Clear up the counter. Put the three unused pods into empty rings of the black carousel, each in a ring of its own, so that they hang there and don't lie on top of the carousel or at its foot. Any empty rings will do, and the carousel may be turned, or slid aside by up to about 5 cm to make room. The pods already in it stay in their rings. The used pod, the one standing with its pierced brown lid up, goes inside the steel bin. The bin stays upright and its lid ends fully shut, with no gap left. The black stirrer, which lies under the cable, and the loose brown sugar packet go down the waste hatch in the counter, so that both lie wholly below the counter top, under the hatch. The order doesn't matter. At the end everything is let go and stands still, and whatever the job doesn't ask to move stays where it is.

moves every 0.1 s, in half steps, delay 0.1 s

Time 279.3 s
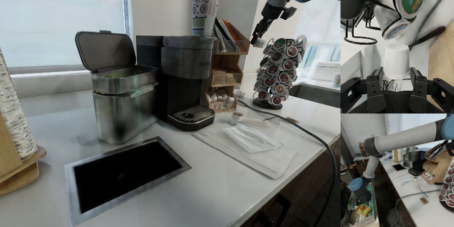C525 R606505479492588548431530433046

R510496522504506499490
R534482571517518497490
R557468615529532495490
R564462625531536495490
R554470599527530497490
R539480566517520497490
R524488535511512498490
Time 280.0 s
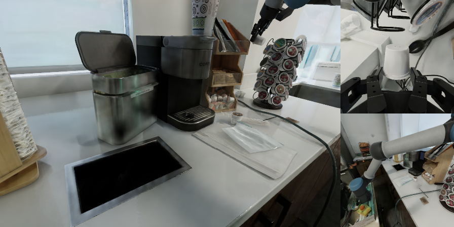C525 R613501494501581559424539448046

R515494519504506499490
R511496508
R507498505
R506500503
R504500501
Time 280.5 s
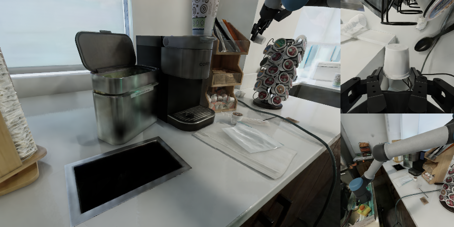C525 R614500496503580560423540451046

hold
hold
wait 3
R504502489502498500490
R508504477502496500490
R512504468504494503490
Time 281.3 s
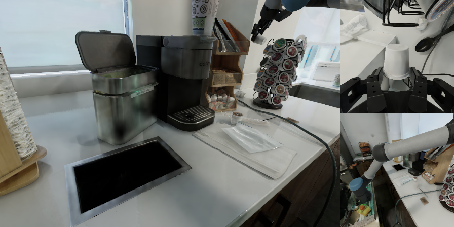C525 R615501495503580560423540451046

R513502462504494503490
R515502462504496503490
R516502464
R518502469
R519502473
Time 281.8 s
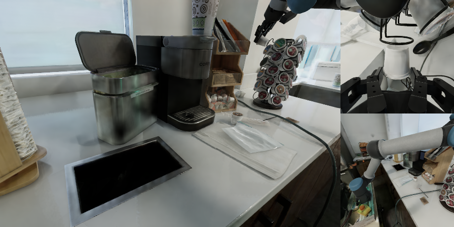C525 R618503490501579561423540449046

R519502475
R516500478
R514500480
R513498482
R511498484
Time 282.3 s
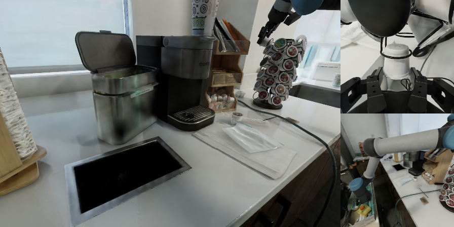C525 R620504487501579561423540449046

R511498486
R509498485
R508498487
R508498489
R506496489
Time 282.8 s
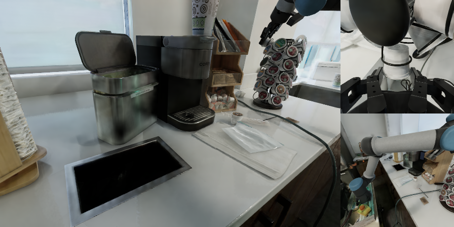C525 R622505485501579561423540449046

R506496491
R506496491
R504496490
R503496492
R503496492
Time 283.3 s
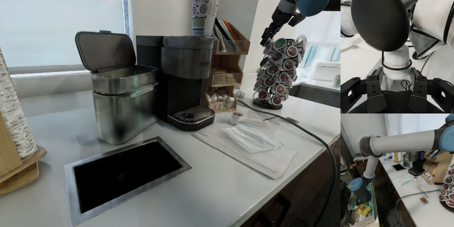C525 R623505484501579561423540449046

R503496492
R503496492
R503498492
R503498492
R505498493
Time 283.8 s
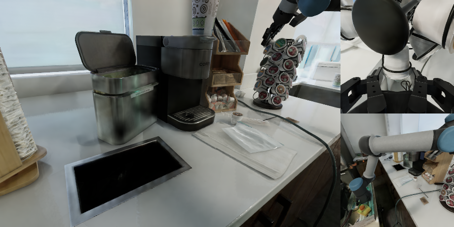C525 R623505484501579561423540450046

R503498492
R503496494
R501496494
R501496496
R499496496
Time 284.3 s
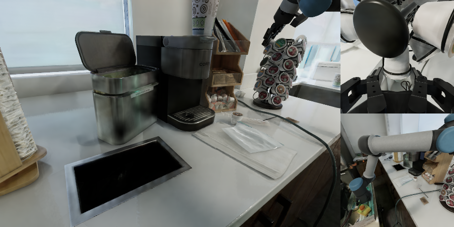C525 R624505483501579561423540450046

R500496498
R500496498
R500496498
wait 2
R500498500500500500516
R500500500500500500516
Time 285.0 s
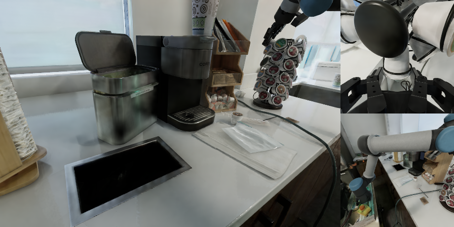C525 R624505482501579561423540450046

R500500500500500500516
R500500500500500500516
R500500500500500500515
hold
hold
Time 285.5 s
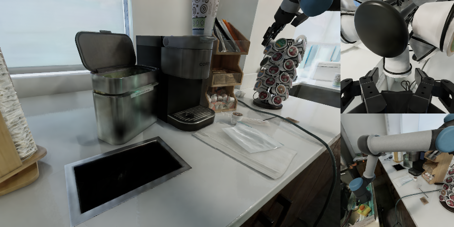C525 R624505482501579561423540450062

R497488479498496498500
R490456419493486493500
R479422338486474487500
R468398253481460482500
R473414282482466485500
R467420245480460484500
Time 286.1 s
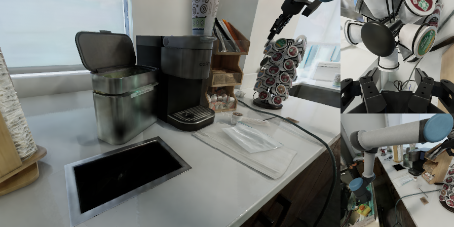C525 R622497467499582558430541441062

R465438244482462485500
R472458298486470489500
R476472332490476490500
R484486392493484495500
R491494435494490497500
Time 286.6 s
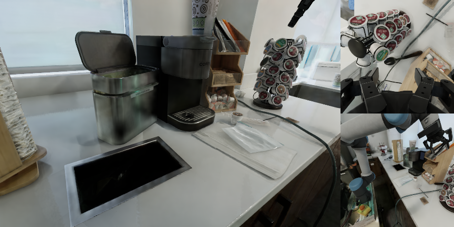C525 R617487431495586550446540426062

R494498464496494497500
R497500483
R499502492
R499502496
hold
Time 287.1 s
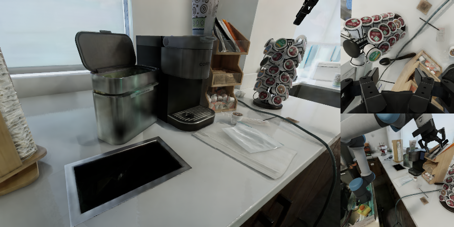C525 R617486427494587549448539424062

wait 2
R502508502
R507526507497494495500
R514554513493486491500
R525588519488476486500
R535626522483466479500
R547660524478456476500
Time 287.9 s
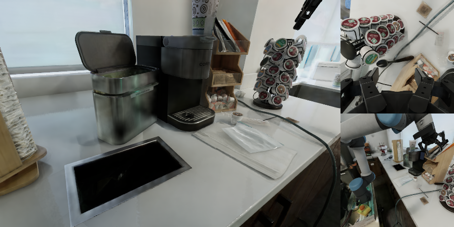C525 R618493428495589546455539420062

R553688521472448473500
R558710514469440470500
R562726505464434472500
R564736495462430473500
R564740485462426475500
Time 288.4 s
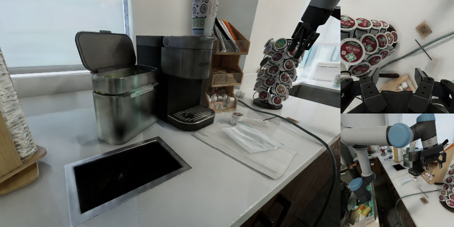C525 R626523430498595530487530405062

R561736474461426479500
R557726465462428483500
R552710458466430488500
R544690455467436492500
R538664454472444495500
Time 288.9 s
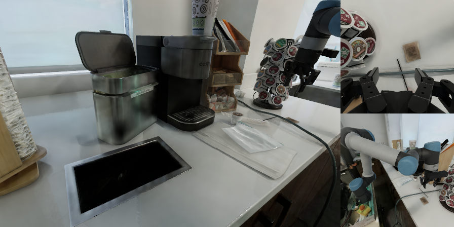C525 R634553426500599512522512403062

R531632459476454498500
R524598470482466499500
R516564480488480500500
R510540490494488499500
R507522495498494500500
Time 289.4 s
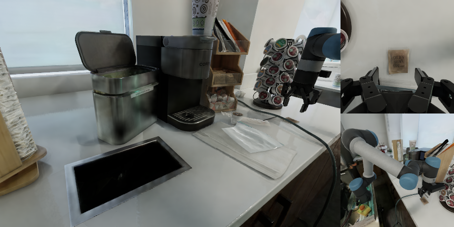C525 R638571420500600501544501410062

R504514499
R504510501
R504508501
R504506501
R502504500
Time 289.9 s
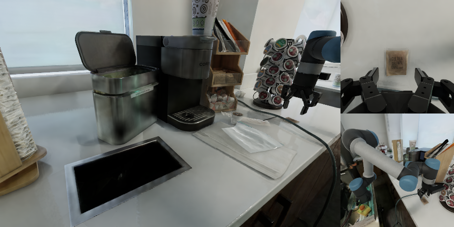C525 R638573420500600500546500411062

hold
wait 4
R500520502
R500558502
R500578502
R500568500
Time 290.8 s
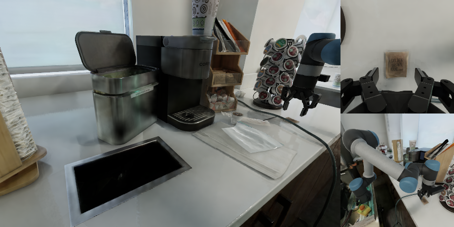C525 R639577420500600500546500411062

R500550500
R500528500
R500514500
R500506500
hold
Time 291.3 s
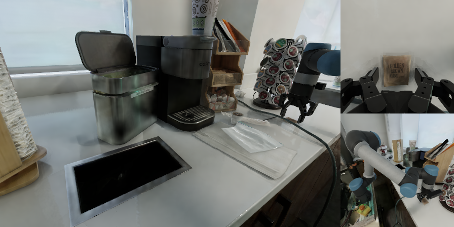C525 R639583420500600500546500411062

hold
R500500500500500500460
R500500500500500500460
R500498500500500500460
hold
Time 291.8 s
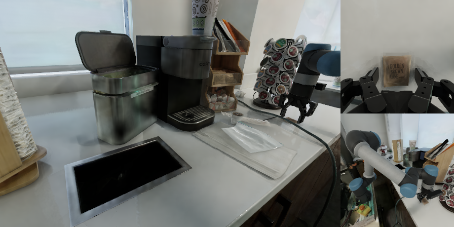C525 R639583420500600500546500411056

R500498500500500500460
R500500500498500500461
R500500500498500500461
R500500500500500500461
R496490497502498500490
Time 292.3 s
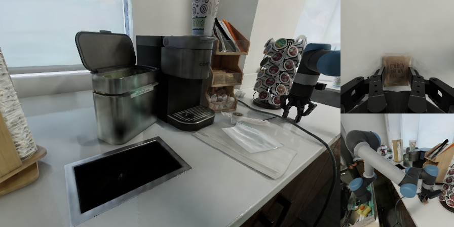C525 R639583420500600500546500411038

R488466488506488501490
R473428471514474502490
R456386450522458504490
R438350426530442503490
R423324404538428503490
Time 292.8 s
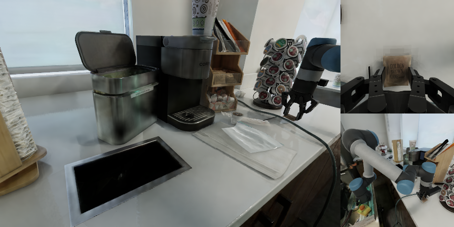C525 R636577417499600504553504416038

R413314383545418500490
R405314368547412496490
R403328357550412492490
R405348356549416488490
R414374363547422488490
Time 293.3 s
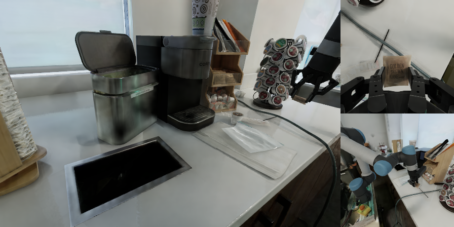C525 R622548398492596526585520451038

R427402382541434487490
R445430409530450489490
R464456441519468493490
R478474466513482496490
R487484482507490497490
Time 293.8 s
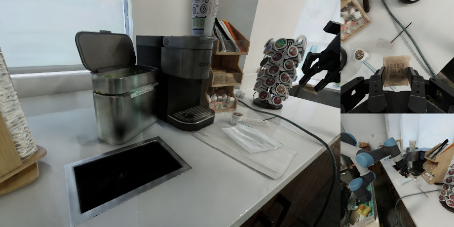C525 R614536383488591539596521480038

R492492490504494499490
R495494495
R496496497
R496496497
hold
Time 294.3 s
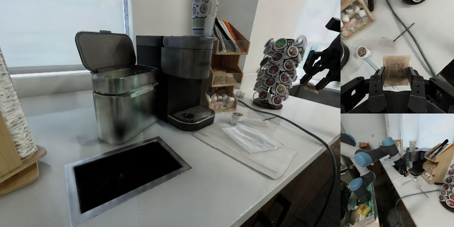C525 R613535382488591540596521482038

hold
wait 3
R495504505
R475508514502494498490
R447518527507486495490
R408528541512474492490
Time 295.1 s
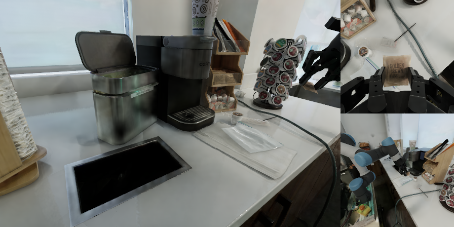C525 R611535383487590541597521484038

R363542551516464491490
R316556553520454489490
R271570548526444488490
R227580530530438489490
R280566515524450492490
